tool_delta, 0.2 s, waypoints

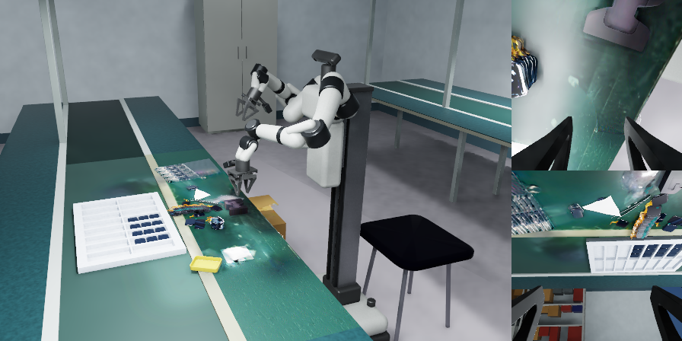R -64 488 2045, -52 83 -20, 34 -1 -94, 89. L -52 706 1695, -1 100 -2, 80 2 59, 43. Camera 829, 0 34 94, 100 0 0

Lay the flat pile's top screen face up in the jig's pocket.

L568488518499501488501
